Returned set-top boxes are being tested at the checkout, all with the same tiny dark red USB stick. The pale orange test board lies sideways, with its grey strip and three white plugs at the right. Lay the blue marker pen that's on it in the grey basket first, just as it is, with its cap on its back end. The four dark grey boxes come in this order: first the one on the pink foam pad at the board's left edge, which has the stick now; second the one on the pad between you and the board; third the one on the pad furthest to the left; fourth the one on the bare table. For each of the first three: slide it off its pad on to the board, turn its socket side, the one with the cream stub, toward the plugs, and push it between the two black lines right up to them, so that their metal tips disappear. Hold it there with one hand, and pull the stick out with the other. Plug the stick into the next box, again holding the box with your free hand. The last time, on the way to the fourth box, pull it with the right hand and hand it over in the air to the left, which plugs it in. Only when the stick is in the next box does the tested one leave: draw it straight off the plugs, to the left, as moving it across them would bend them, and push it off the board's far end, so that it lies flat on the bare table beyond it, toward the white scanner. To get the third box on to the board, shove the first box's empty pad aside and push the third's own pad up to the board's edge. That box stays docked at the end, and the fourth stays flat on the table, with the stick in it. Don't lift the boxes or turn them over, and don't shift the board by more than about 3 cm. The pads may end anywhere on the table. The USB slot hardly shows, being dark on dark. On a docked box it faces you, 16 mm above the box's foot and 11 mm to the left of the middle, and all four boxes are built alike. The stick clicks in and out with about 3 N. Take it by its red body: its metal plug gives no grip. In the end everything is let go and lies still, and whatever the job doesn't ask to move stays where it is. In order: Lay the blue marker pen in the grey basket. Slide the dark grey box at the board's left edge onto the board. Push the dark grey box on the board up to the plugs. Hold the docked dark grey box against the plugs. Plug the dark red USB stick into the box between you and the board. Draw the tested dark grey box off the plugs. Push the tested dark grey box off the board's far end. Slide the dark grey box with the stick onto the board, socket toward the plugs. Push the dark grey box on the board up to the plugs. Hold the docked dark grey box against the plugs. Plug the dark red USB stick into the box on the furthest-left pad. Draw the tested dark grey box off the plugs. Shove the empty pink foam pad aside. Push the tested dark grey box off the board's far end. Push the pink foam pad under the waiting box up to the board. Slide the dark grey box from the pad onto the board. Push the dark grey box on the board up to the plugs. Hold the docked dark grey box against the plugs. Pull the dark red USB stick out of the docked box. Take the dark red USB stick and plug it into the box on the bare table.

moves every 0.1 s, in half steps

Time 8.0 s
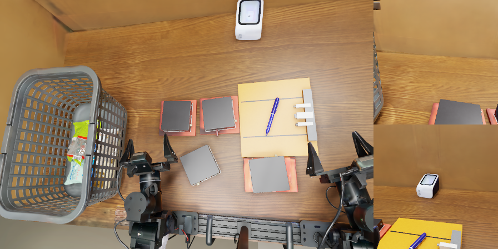C571 R553663274478501597597507522102 L433663279487506599599502513102

L508506504496498498500
L514512505490496499500
L531518512482498499494
L537512514478496499494
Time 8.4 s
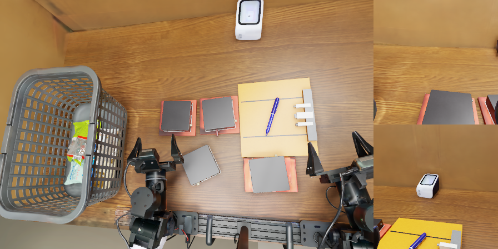C571 R553663274478501597597507522102 L440669280492515599600505507098

L547502518476498499493
L549492519478496497500
L555492521478496497494
L561494523476498495495
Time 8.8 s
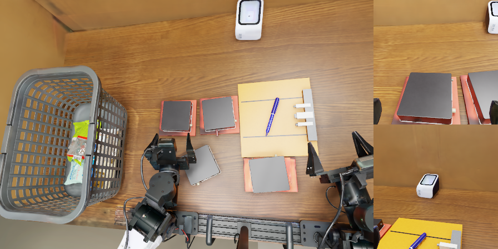C571 R553663274478501597597507522102 L451673282497534594600509500090

L567496527474500495493
L576500528472502493495
L588504527470504494492
L596506529466506492494
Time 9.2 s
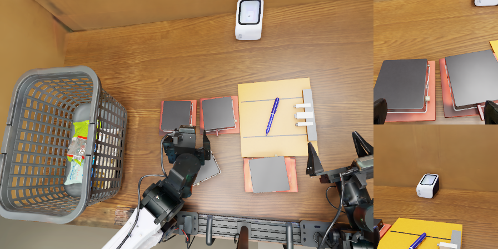C571 R553663274478501597597507522102 L464677285500554584599512493080

L604508531464506492491
L612510532463508490493
L620512532461510488491
L624516530457512488494
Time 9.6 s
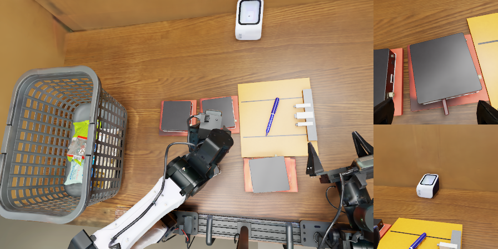C571 R553663274478501597597507522102 L480682289501574567598512485068

L626520529455514490490
L630522527453514490493
L630522527453514490491
L629524525453514490494
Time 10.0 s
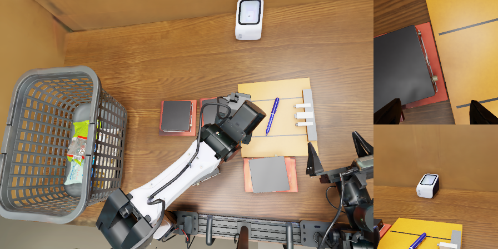C571 R553663274478501597597507522102 L497687294503590544597508475056

L621524524456514492491
L615524522458516494494
L605522519462514494493
L597522517466512494495
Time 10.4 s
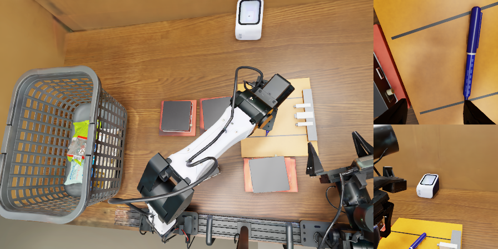C571 R553663274478501597597507522102 L513691297504598520595503469045

L579520512472512495495
L567518509476510495500
L548514505482508497500
L536510504488506497500
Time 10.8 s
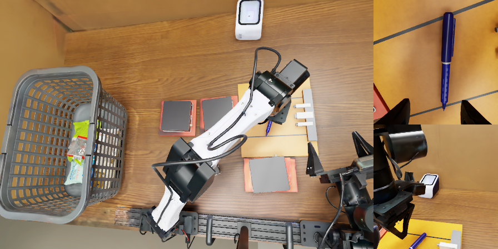C571 R553663274478501597597507522102 L521694299503600508594499466042

L524508503492504498500
L518508501496504498500
L514508501
L512508499
